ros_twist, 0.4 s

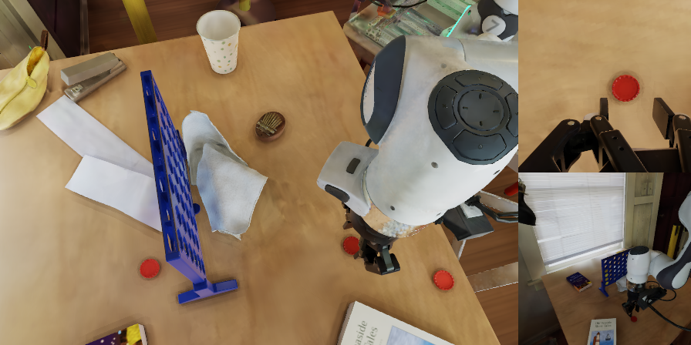R 506 82 49, 0 0 -100, 50 87 0, 47. Camera 714 81 587, -30 -32 -90, -73 68 -1

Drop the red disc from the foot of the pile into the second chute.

twist: {linear: {x: -0.001, y: 0.001, z: -0.038}, angular: {x: 0.00, y: 0.00, z: 0.00}}
gripper: {position: 0.047}
